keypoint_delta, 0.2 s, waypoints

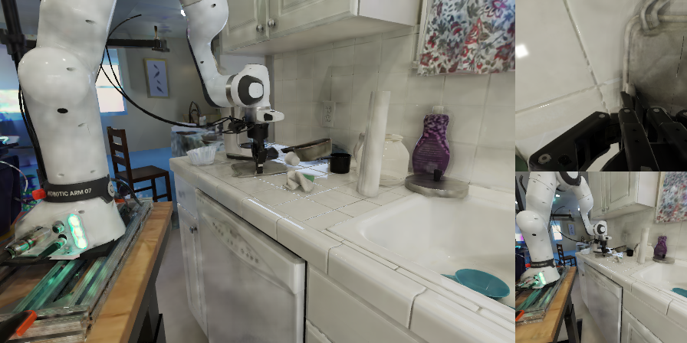R -1 262 956, 0 100 -1, -27 1 96, 9. Camera 284, -1 27 96, 100 3 0

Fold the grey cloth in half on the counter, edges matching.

R498500498496500507500500491
